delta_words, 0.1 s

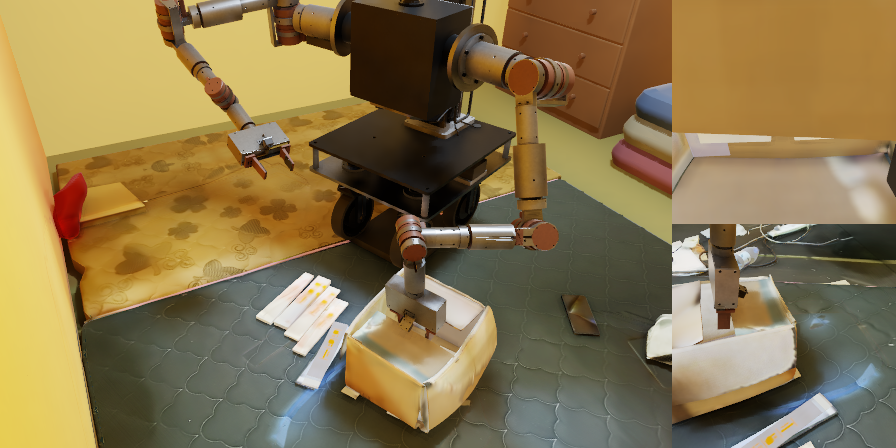R -155 722 1314, 53 32 -78, -83 0 -56, 72. L 201 1028 1034, 11 98 14, -77 -1 64, 72. Camera 1210, 0 56 83, 100 0 0

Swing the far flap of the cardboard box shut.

R right 0 L left 5 near 10 tipaway 0 open 1
